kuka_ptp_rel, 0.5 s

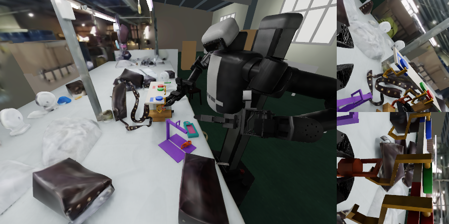R joints 47 -69 2 -132 -40 -17 -7, 365 -169 221, 79 58 -20, 59 -81 0, 28. L joints 73 21 41 -152 12 -18 -34, 263 199 334, 73 -65 -19, -64 -56 -53, 24. Camera 482 658 662, -15 -84 -52, -98 18 -1

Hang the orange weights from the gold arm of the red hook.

R: PTP_REL {A1 6.76, A2 -1.00, A3 -4.34, A4 -2.33, A5 1.19, A6 -1.41, A7 -1.78}
R: GRIP(0.0)
L: GRIP(24.3)
